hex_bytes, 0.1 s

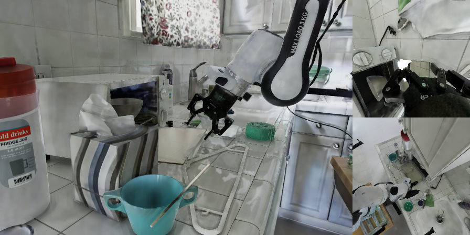R 72 216 715, -49 84 25, 74 55 -38, 66. Camera 257, 0 24 97, 100 -2 0

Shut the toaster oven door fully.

8007A47B080080080036C
